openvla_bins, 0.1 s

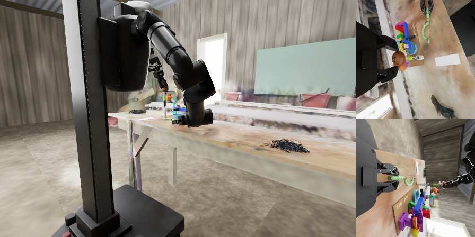R -19 25 1178, -46 10 88, 88 -9 47, 16. L -98 -219 1415, 36 86 37, -46 -18 87, 54. Camera 258, 0 -98 -18

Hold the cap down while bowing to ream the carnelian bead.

128 128 128 128 128 128 0 128 130 128 128 128 128 107
